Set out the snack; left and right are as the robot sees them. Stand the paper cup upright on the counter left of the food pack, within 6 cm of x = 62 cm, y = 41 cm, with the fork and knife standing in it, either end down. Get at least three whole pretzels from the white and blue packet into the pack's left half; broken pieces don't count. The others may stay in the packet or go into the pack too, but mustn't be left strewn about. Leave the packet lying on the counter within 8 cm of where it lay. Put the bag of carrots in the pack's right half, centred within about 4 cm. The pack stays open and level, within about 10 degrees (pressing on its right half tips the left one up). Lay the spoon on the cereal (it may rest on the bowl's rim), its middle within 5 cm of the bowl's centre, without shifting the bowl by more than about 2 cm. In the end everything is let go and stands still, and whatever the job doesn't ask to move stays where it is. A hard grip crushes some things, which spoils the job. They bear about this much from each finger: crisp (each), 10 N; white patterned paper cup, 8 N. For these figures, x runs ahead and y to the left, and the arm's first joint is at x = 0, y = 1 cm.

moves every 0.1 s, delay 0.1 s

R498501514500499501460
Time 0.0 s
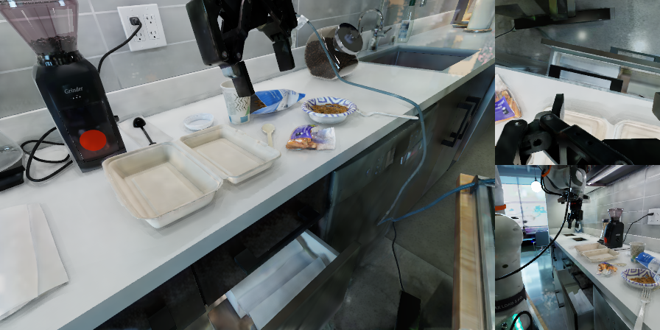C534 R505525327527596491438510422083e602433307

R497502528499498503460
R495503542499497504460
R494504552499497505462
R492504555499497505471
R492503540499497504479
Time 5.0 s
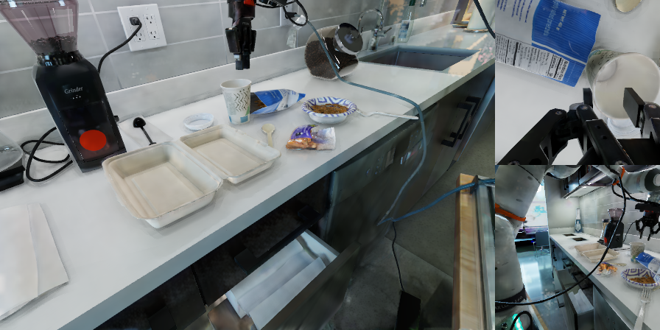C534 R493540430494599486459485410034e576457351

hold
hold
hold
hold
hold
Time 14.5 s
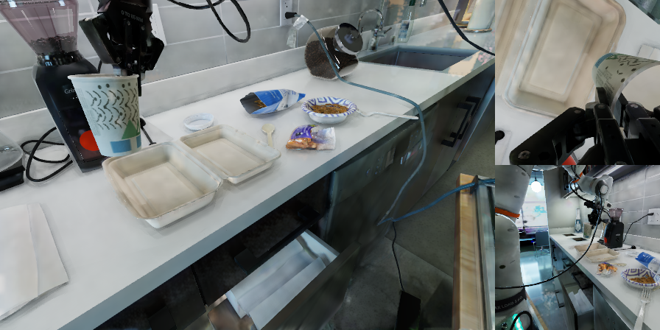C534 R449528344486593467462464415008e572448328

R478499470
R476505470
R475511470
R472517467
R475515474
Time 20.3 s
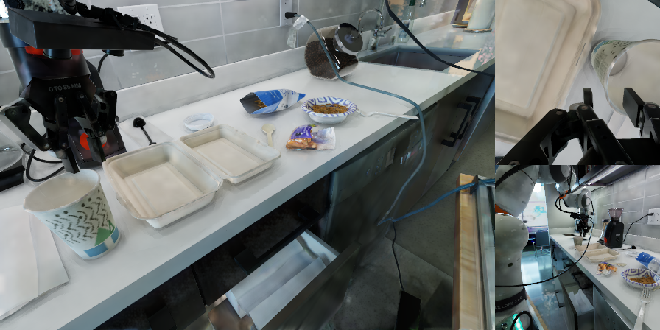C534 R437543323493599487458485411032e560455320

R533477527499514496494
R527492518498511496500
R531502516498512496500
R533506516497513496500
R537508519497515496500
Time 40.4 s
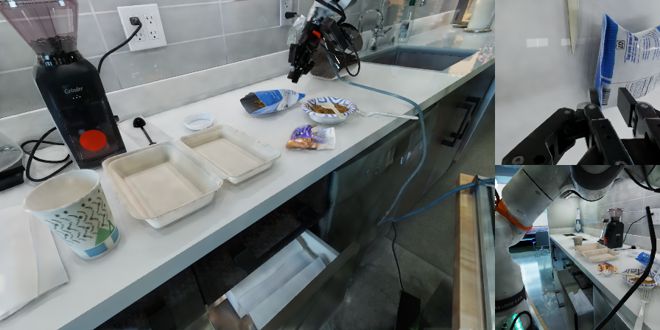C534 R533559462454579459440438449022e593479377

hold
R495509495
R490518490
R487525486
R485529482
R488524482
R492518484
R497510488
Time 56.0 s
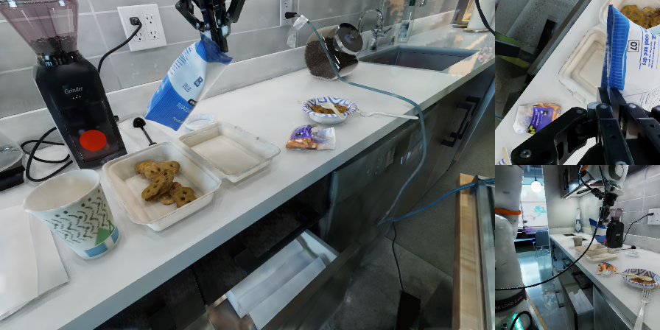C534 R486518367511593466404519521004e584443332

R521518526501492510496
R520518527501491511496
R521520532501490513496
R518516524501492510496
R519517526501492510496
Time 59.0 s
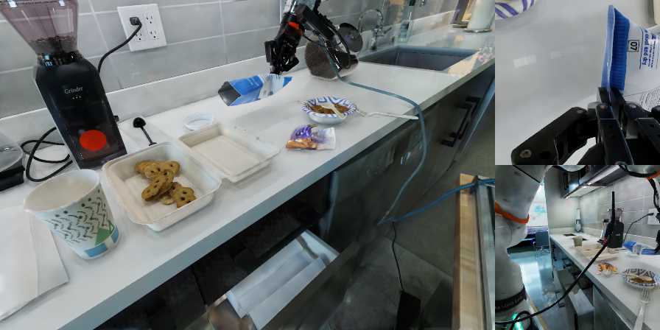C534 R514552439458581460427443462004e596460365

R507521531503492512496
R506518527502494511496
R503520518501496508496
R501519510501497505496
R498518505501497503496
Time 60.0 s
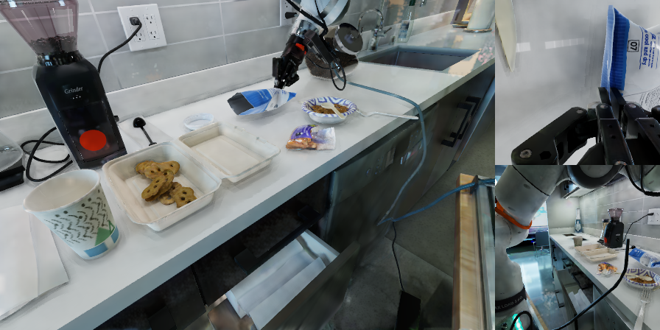C534 R517565449451576457439435455004e598474375

R499511504
R499511504
R499509504502500501520
R499506504502500501520
R499504504502500501518
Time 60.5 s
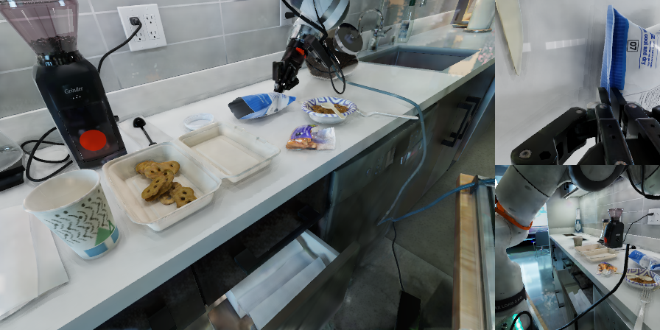C534 R517568449451576457439435455009e597475376

R499502504503500501510
R499502504
R500502503
R502502501
R503502500
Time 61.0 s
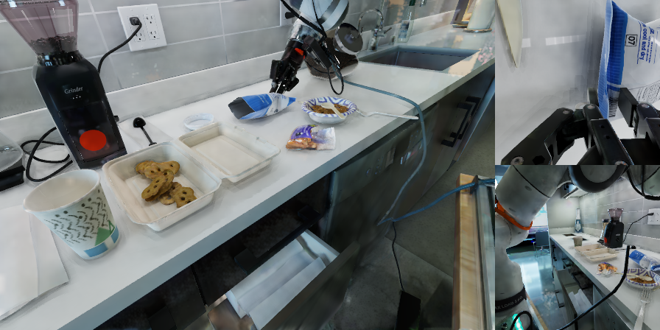C534 R516568450450576458440435454024e598476376

R504502499
R503502498
R503502497
R502501497
R501500498
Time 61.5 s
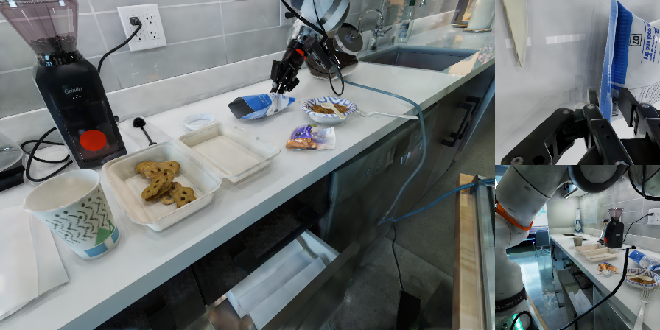C534 R517569451450576459440435454024e598476376

R501499499
R501499499
R501499499
R501498499
R501498499
R501498499
R501498499
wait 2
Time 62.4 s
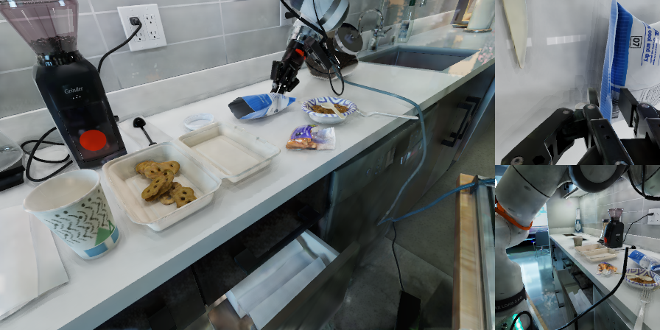C534 R517569450450576459440435453024e598476376

hold
hold
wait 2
R508490506
R516479511501500498500
R527473508506499493510
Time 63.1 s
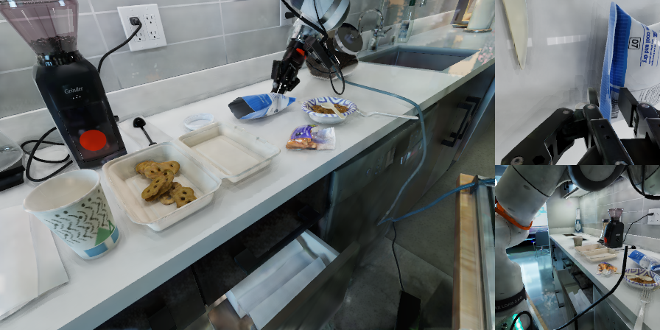C534 R518568451450577459440436453024e598474375

R534469502511498487510
R535471492514497483508
R533476485516497480500
R531483480518496479500
R530489479518496479500
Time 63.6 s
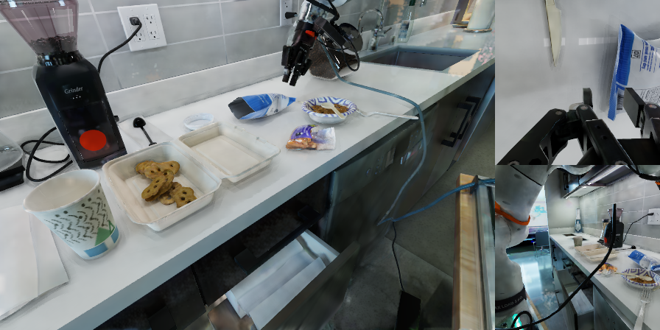C534 R530559453465589471432455442034e600463368

R522495482513498485500
R522500484511498487500
R522503487510499487500
R521505490510499488500
R513504492508499491500
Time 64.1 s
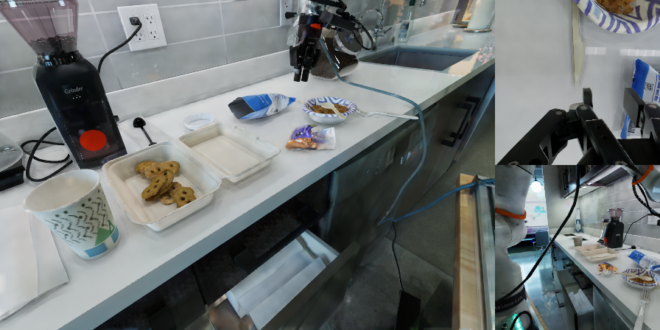C534 R539557448485598487428480433034e598451356

R509503493506499493500
R507503495506500493500
R507504497506500493500
R506505497505500494500
R505505497505499494500
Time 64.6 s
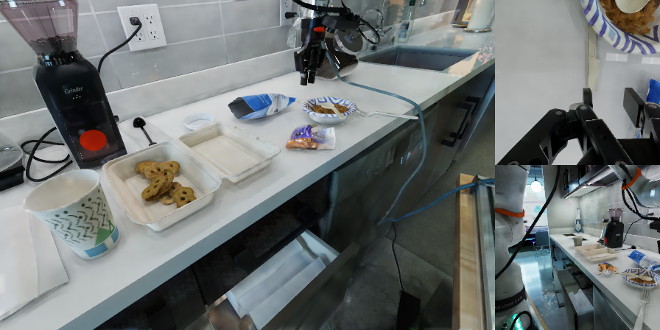C534 R543559446495600495428492431034e598448351

R505504498505499494500
R502502499504500496500
R500500500502501498500
R498499501
R498498502
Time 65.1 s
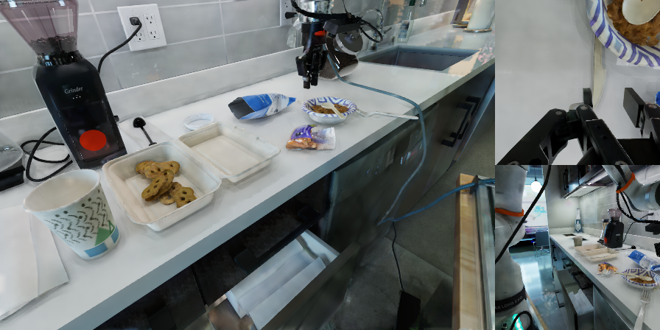C534 R546561445500600499429499430034e597446349

R497499502
R497499502
R497499502
R497499502
R498499502
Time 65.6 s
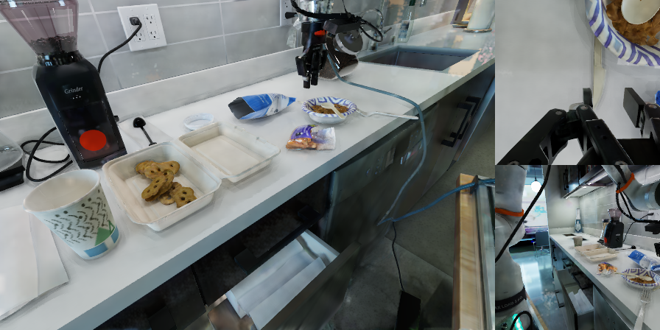C534 R545560445500600499428499430034e597446348

R499500502
R500500503
R500500503
R499500502
R499500502
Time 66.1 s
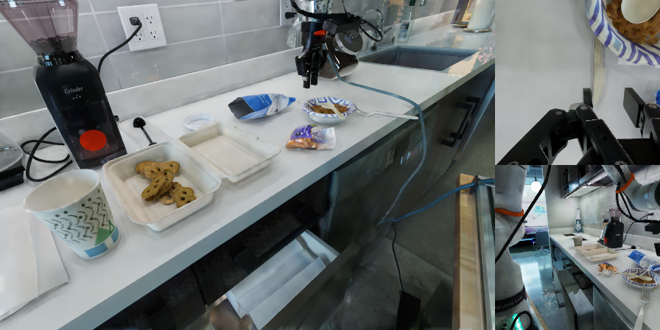C534 R545560445500600499428500431034e597446348

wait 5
R498512501
R496523501500501500500
R496522502
R497526502
R498525502
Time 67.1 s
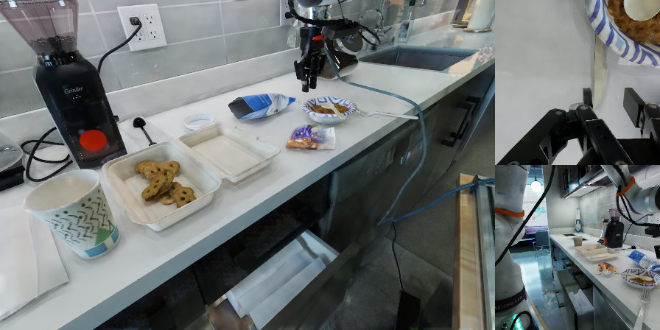C534 R545564445500600499428499431034e596448350

R500523501
R500518501
R501514500
R501511500
R501510499
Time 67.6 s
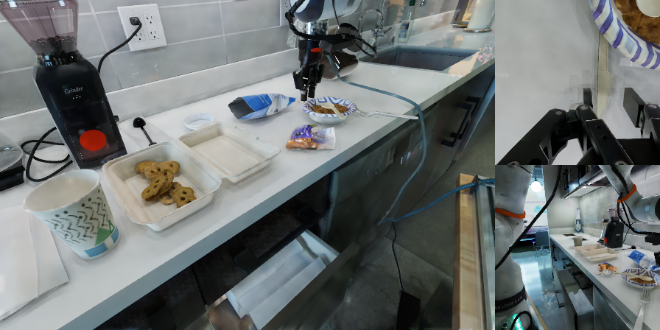C534 R544571446500600499428499431034e595450353

R501510499
R501510499
R501510498
R501511498
R501511498
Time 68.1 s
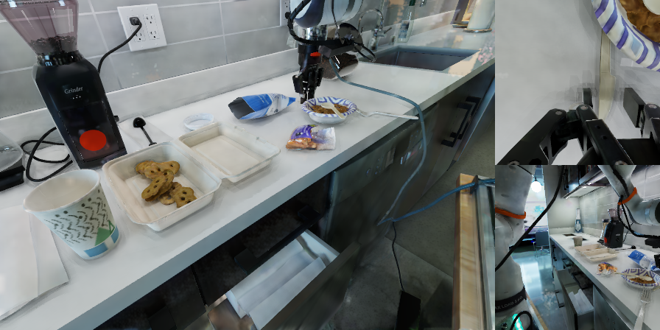C534 R544574446500600499428499431034e594451355

R502508498
R502506498
R502504498
R502504498
R502504498501501500466
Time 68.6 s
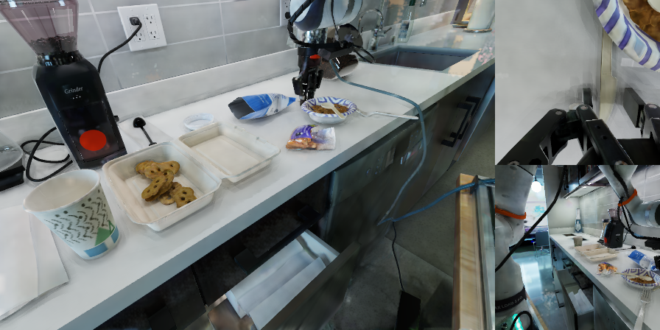C534 R544576446500600499428499431034e594452355

R502504498501501500466
R502504497500501500469
R501505494500500500478
R500504493499500500486
R500504493499500500486
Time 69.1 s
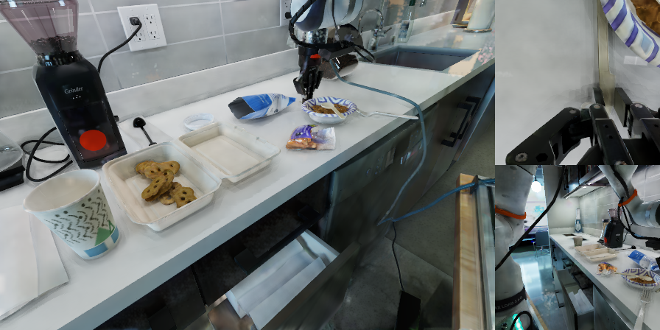C534 R544575447500600500427500431014e594452355

R500504493499500500486
R500504493
R500504493
R500504493
R500504493
R500504493
R500504493
R500504493
R500504493
R500504493
R500504493
R501504494
R501504494
R501504495
R501504495
R501504495
R501504495
R501504495
R501504495
R501504495
R504503500
R507501506
R510500512
R513498518
R515495523
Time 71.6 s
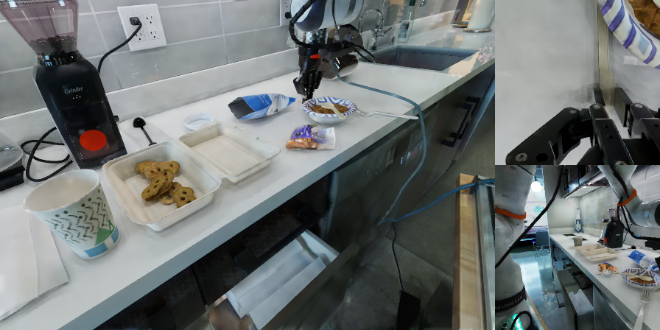C534 R545575447500600501427501431014e594452355

R515492526
R510476523
R505461519
R501453515
R499449511
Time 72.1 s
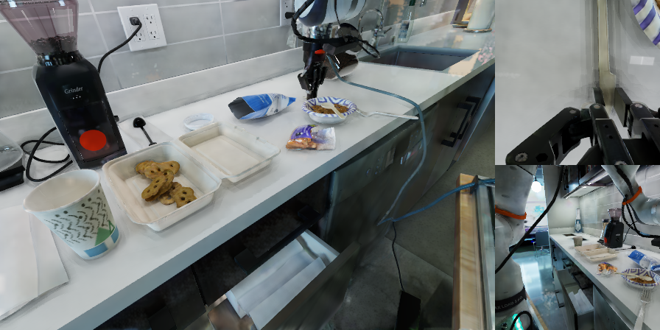C534 R549573451501600500426501432014e595452356

R500458507
R500470504
R500480503
R499486503
R499487503
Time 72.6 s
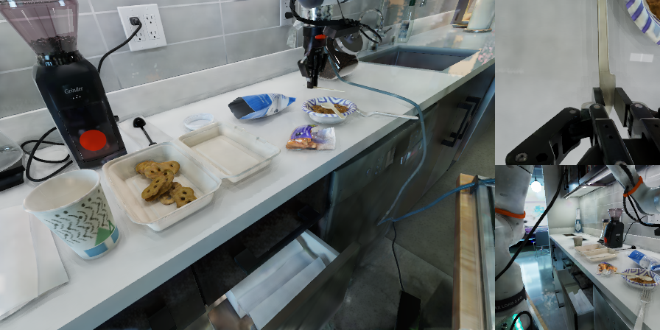C534 R549564453502600501426502432014e596450354

R499487503
R499488504
R499490503
R499494502
R499498500
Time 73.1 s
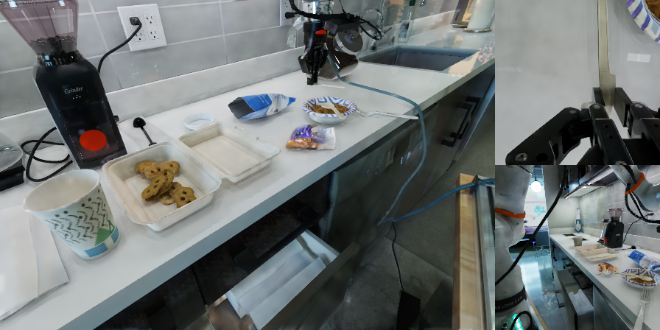C534 R549561454501600500428500431014e596450354

hold
R499502499
hold
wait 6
R492497489498497501490
R483493478496494503490
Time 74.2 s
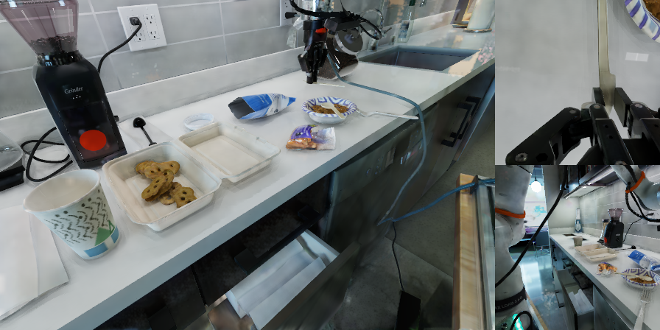C534 R548560454500600499428499431014e597450353

R475488468495491505490
R472484462495489505490
R475481460495488505490
R476480459496488505490
R477480459496488506490
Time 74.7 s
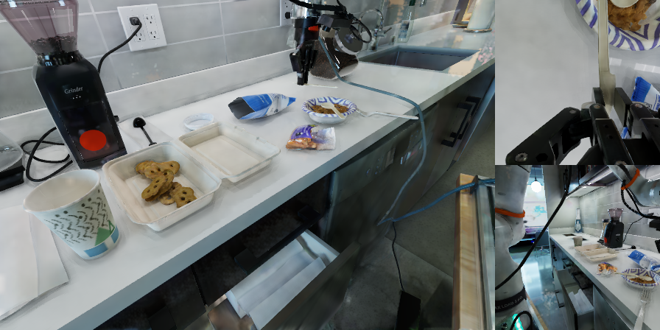C534 R538557443494599492436490424014e596448351

R477481459496488506490
R486485469497491504490
R486485469497491504490
R484485467497490505490
R479484463496489506490
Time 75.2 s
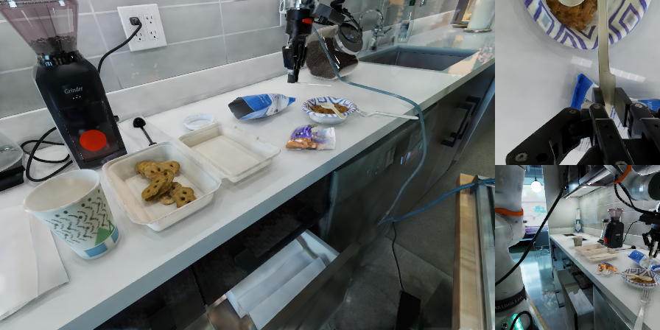C534 R528552431489598485448481417014e596445346

R485487470498491505490
R484486469498491505490
R483485467498491506490
R479484463497490507490
R485486471498492505490
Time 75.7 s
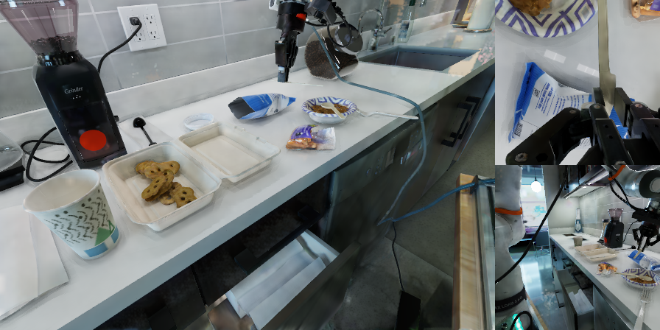C534 R519548420483596478460473412014e596443342

R485486470498491505490
R483485468498491506490
R478484464498490507490
R484487471499492505490
R484487470499492505490
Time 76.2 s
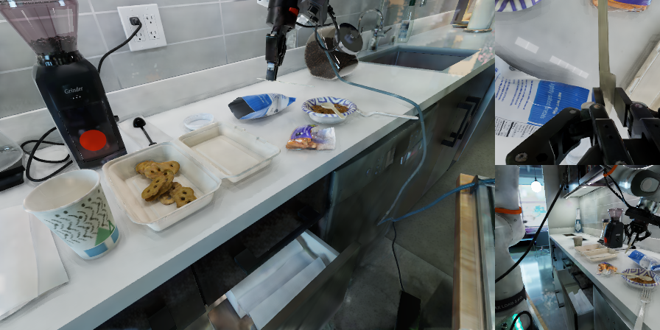C534 R510543408477593472473466410014e596441339

R482486468499491506490
R479485464498490508490
R485488472499492506490
R484487471500492506490
R483486469500492507490
